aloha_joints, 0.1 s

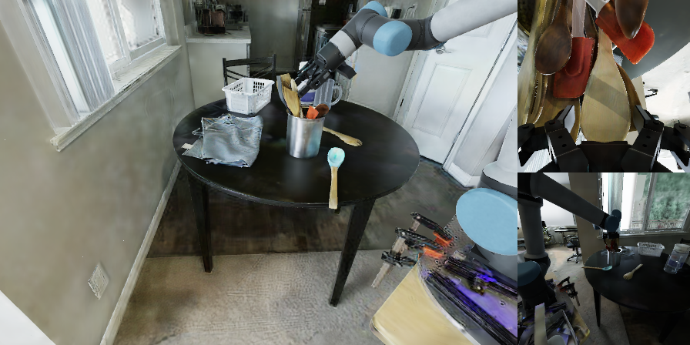R joints -203 -78 105 -126 -45 99, 636 67 254, 36 61 -70, -87 49 -3, 68. Camera 93 678 486, 63 -53 -57, -63 -77 2
[-3.539, -1.355, 1.840, -2.193, -0.787, 1.729, 0.80]

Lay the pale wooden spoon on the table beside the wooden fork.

[-3.534, -1.354, 1.843, -2.196, -0.789, 1.730, 0.80]
